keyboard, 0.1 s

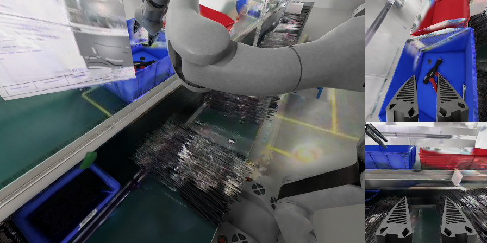R 333 434 890, -78 35 52, 55 -1 84, 119. L -171 216 827, -39 64 67, 73 65 -21, 69. Base. Camera 818, 0 64 77, 100 0 0

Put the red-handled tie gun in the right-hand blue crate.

R> x1 L> r1 s1
